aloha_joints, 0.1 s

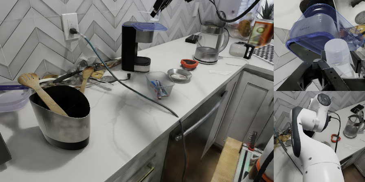R joints -15 -1 -16 -102 24 129 -48, 618 -289 321, 56 2 -83, -11 99 -5, 45. Camera 158 514 455, 48 -71 -52, -81 -58 5
[-0.257, -0.021, -0.272, -1.773, 0.411, 2.255, -0.836, 0.52]

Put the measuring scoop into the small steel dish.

[-0.258, -0.010, -0.273, -1.759, 0.413, 2.250, -0.837, 0.06]
